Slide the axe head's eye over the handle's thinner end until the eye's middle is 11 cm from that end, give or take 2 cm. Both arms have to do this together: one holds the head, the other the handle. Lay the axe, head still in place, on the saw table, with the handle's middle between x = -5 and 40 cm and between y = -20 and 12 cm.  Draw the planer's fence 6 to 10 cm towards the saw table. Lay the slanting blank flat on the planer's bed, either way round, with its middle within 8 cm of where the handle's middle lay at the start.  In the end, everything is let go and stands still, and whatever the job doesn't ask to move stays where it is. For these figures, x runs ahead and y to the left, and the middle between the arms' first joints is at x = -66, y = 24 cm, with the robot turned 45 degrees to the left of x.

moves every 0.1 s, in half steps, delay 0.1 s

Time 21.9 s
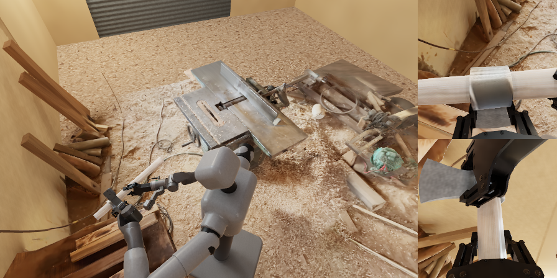C550 R380787397402514489485402511038e508806447 L374795382445570546564500577046e437735278

Re494494509
Re497494509
hold
hold
hold
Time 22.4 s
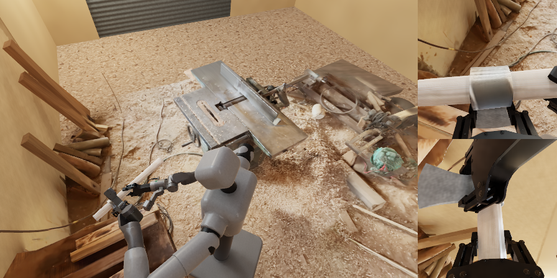C550 R379787397402513489485402511038e507806447 L374795382445570546564500577046e437735278

hold
hold
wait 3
L500500500500500500527
L500500500500500500527
L500500500500500500524
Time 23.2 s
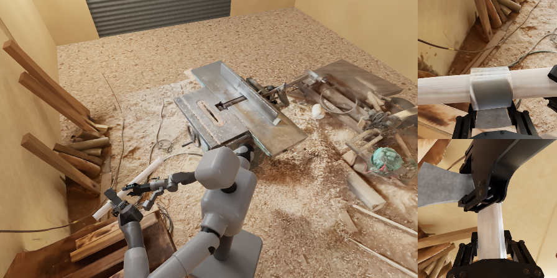C550 R379788397402514489485402511038e507805447 L374795382444569546564500577065e437735278

R501494497 L501504497500500500507
R501494497
R501494497
R501496497
L505500497501500502500
